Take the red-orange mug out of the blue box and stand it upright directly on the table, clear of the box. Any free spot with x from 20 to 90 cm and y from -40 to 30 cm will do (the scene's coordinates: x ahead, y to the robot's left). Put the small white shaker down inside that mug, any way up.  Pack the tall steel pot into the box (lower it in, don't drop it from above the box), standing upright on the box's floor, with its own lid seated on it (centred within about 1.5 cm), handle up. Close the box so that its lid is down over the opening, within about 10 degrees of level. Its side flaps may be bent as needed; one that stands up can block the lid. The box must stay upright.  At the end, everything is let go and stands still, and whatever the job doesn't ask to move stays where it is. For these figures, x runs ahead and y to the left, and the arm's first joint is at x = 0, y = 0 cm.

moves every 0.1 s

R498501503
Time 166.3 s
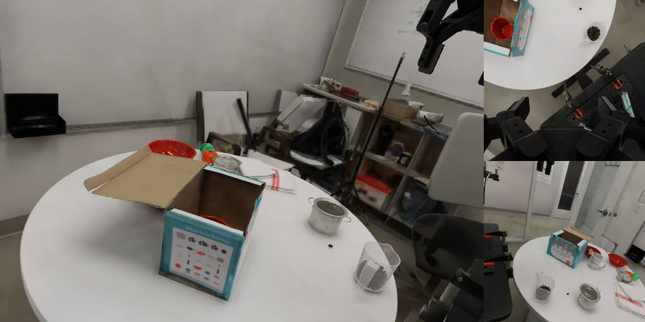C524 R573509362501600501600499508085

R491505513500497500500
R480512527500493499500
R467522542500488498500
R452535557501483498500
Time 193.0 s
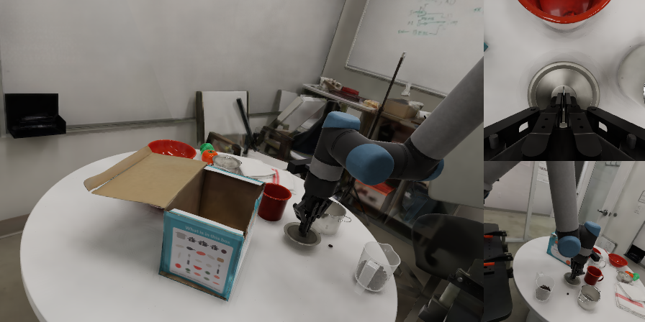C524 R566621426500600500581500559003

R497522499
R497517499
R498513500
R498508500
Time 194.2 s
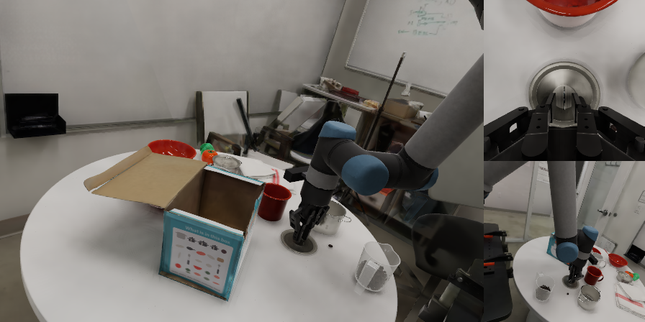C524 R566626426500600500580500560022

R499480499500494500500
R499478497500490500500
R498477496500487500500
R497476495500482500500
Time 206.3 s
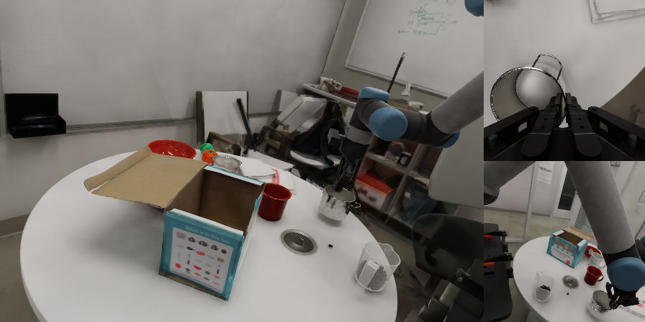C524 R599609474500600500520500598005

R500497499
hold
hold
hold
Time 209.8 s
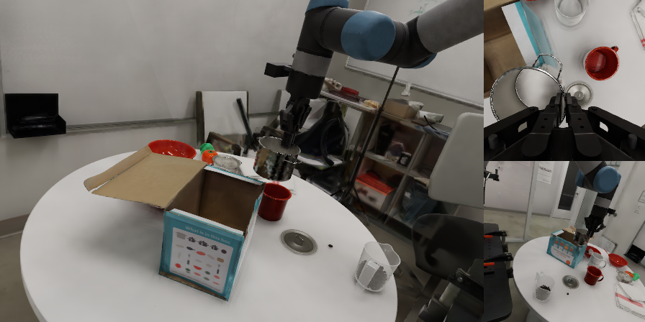C524 R537566426500600500555500584005

R404516423500515500495
R421514433500512500495
R445510452500509500495
R467507471500505500495
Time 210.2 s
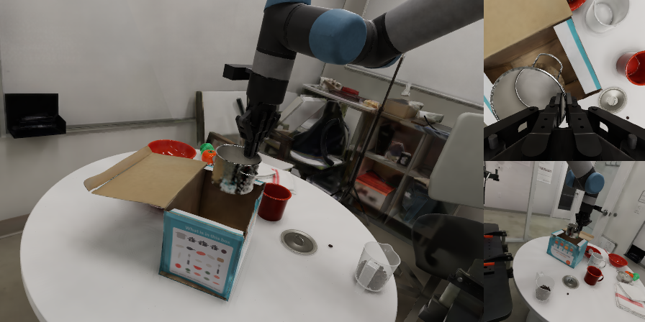C524 R517569410500600500563500577005

R483504485
R491503493
R496502498
R498502499
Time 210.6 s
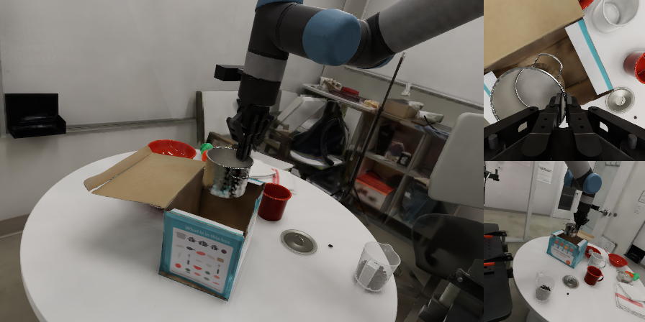C524 R515569407500600500564500576005

hold
hold
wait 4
R500505501
R500511501
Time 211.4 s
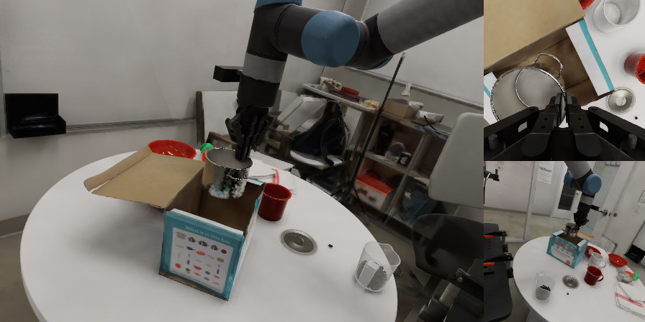C524 R514570407500600500565500576005

R500517501
R501521500
R501524499
R502524499
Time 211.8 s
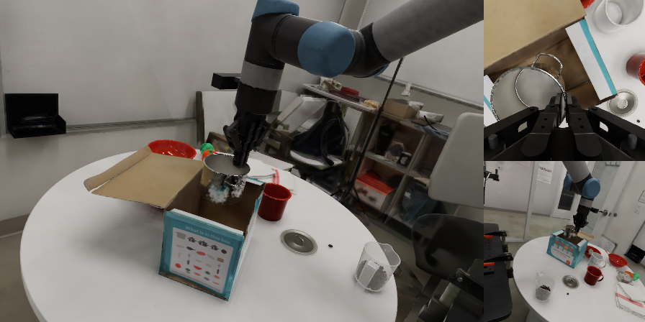C524 R514574407500600500564500576005

R502524499
R502525499
R502525499
R502526499
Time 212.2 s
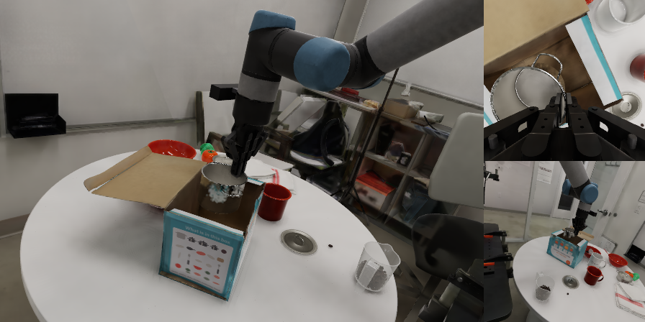C524 R514580407500600501564500576005

R502526499
R502524499
R502524499
R502524498
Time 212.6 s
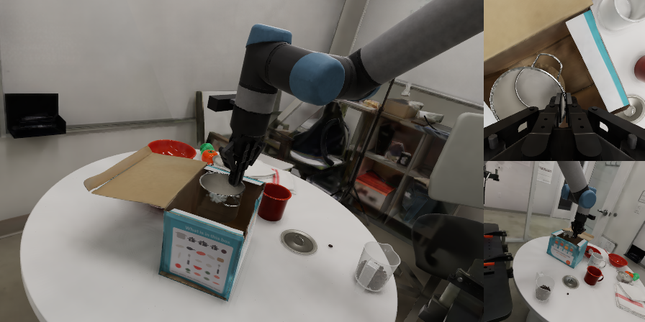C524 R514585407500600501564500576005

R502524498
R502525497
R501525495
R501525494
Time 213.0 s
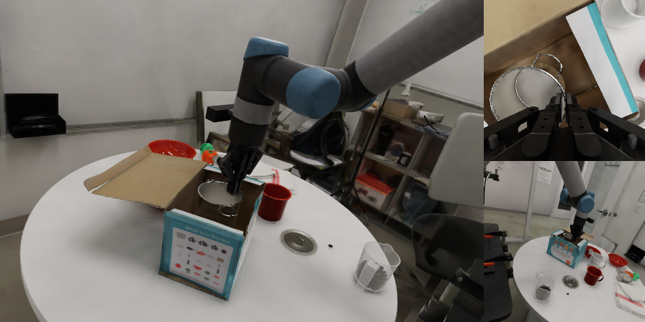C524 R514591407500600501564500576005

R500524492
R499523490
R499523489
R499523488
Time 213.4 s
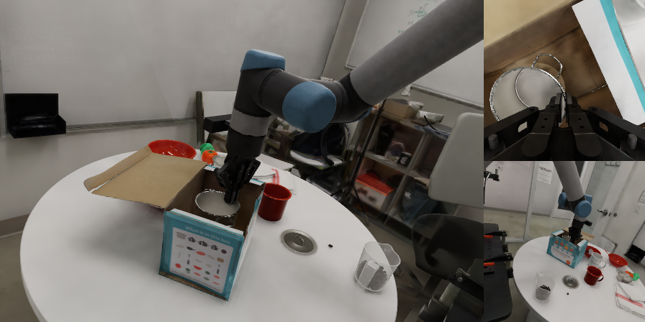C524 R514596406500600501564500576005

R499523488
R498523487
R499523488
R499523489
